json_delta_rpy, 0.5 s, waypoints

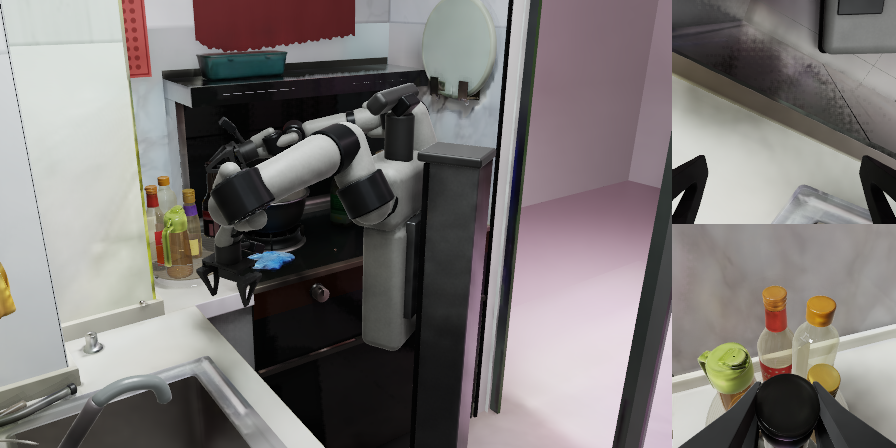R 628 -108 294, 65 68 -34, 72 -70 -1, 30. L 356 173 96, 4 -1 -100, -100 3 -4, 89. Base. Camera -453 1158 725, 45 -82 -34, -88 -48 0

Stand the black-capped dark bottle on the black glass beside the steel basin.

{"right": {"position": {"x": -112.6, "y": -61.3, "z": -3.2}, "rotation": {"roll": -0.2, "pitch": 0.5, "yaw": -8.5}, "grip": 0.00}, "left": {"position": {"x": -0.3, "y": -0.4, "z": 0.6}, "rotation": {"roll": -0.2, "pitch": 0.4, "yaw": 0.0}}, "base": {"forward": -0.1, "left": 0.0, "turn_left": 0.0}}
